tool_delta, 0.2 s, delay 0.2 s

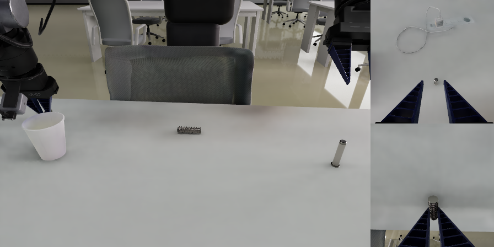R -380 315 618, -2 96 29, -100 0 -6, 16. L 318 161 447, -20 62 -76, -96 0 26, 39. Camera 334, 0 49 87, 100 0 0

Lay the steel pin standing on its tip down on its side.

R502501501500496501513 L500500500500500500501
